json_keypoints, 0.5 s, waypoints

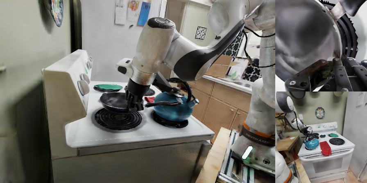R 430 439 68, 36 -17 -92, -85 34 -40, 6. Camera 104 813 320, 59 -74 -32, -75 -65 13
{"arm": {"points": [386.7, 460.2, 178.0, 441.0, 434.8, 73.3, 419.0, 443.6, 62.9]}}

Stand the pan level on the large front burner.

{"arm": {"points": [546.9, 359.9, 222.8, 576.3, 308.6, 117.9, 567.3, 324.4, 109.6]}}
